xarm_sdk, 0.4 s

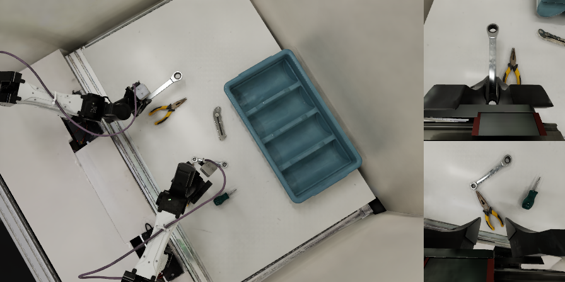R 233 -143 93, 43 10 -90, 27 -96 3, 62. L 254 221 75, 86 11 -50, 12 -99 -1, 19. Camera 294 -176 1340, 6 10 -99, 85 -52 0
right.set_servo_cartesian([232.8, -143.4, 93.1, 178.3, -26.4, 16.4])
right.set_gripper_position(623)
left.set_servo_cartesian([254.0, 220.7, 74.7, -178.5, -60.0, 5.6])
left.set_gripper_position(187)

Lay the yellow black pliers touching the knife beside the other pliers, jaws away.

right.set_servo_cartesian([221.4, -137.8, 81.3, 179.4, -37.7, 32.4])
right.set_gripper_position(659)
left.set_servo_cartesian([254.3, 238.5, 45.5, -178.7, -59.4, 6.2])
left.set_gripper_position(0)
